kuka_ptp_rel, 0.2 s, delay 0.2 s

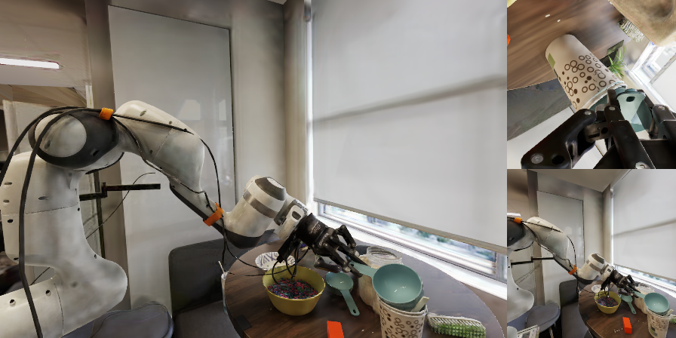R joints -64 -5 54 -127 -74 145 148, 623 -184 149, 48 -68 -56, 81 11 58, 24. Camera 165 -553 434, 44 90 -7, 90 -44 -3

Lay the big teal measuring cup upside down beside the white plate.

PTP_REL {A1 0.04, A2 0.23, A3 0.13, A4 0.16, A5 -0.14, A6 -0.53, A7 0.06}
GRIP(0.0)
